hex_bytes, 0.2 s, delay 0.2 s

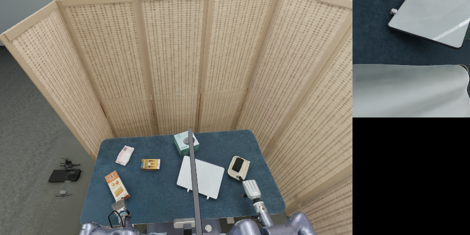R 378 1118 414, -55 76 33, -14 -48 87, 100, tips -31 73 135, -39 161 137, -45 75 100, -54 73 77, -71 74 70. L -366 1247 326, 21 96 16, -60 0 80, 91, tips -1 77 135, 10 156 148, 22 79 88, 35 79 70, 53 83 64. Camera 1276, -2 74 68, 100 3 0

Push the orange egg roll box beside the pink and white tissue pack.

80080080080080080000080080080080080080080080080080080080080080080080994E80B8077FF7FD002800800800800800800800800800800800800800800800
